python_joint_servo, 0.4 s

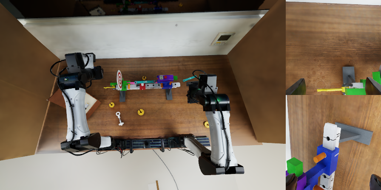R joints 0 69 80 -69 0 86, 290 -249 292, 54 0 -84, -84 -10 -53, 69. L joints 7 91 107 -64 9 3, 407 275 342, 65 -7 -76, 0 -100 9, 56. Camera 40 22 909, 35 0 -94, -3 -100 -1
right.servo_j([-0.004, 1.204, 1.402, -1.201, 0.000, 1.497])
right.gripper.move(0.069)
left.servo_j([0.120, 1.595, 1.860, -1.121, 0.157, 0.048])
left.gripper.move(0.056)

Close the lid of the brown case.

right.gripper.move(0.070)
left.servo_j([0.328, 1.685, 1.924, -1.134, -0.106, -0.220])
left.gripper.move(0.055)
